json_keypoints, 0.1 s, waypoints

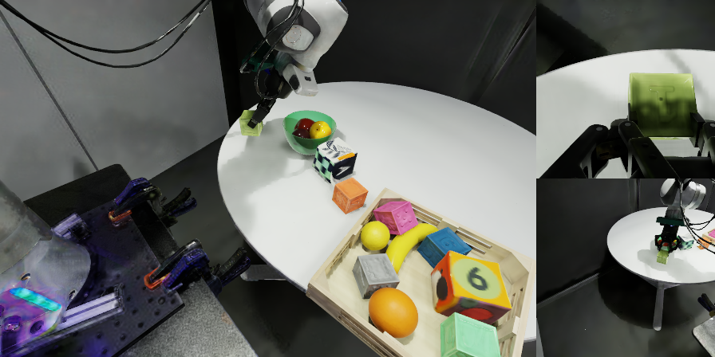R 551 147 93, -32 44 -84, 81 59 0, 46. Camera 149 -385 488, 47 56 -69, 76 -65 -1
{"arm": {"points": [589.2, 95.0, 193.7, 524.3, 127.9, 92.8, 577.2, 166.7, 92.7]}}

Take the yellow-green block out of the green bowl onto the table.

{"arm": {"points": [599.9, 96.2, 158.6, 548.6, 146.4, 61.6, 568.9, 161.0, 61.6]}}
